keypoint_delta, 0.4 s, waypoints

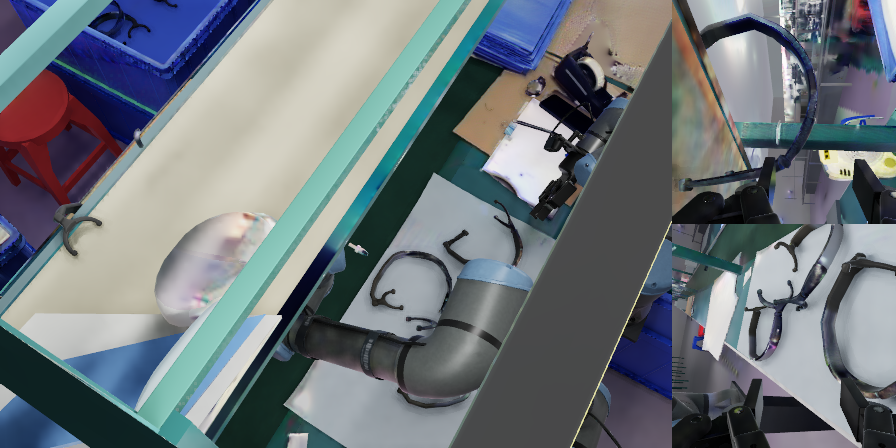R 471 1405 690, -63 42 -66, 5 86 50, 54. L -305 1168 450, -99 0 -14, 0 100 0, 53. Camera 1555, 0 90 43, 100 0 0

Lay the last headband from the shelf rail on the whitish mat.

R500499500500506501500498498 L476496503503505498496514503
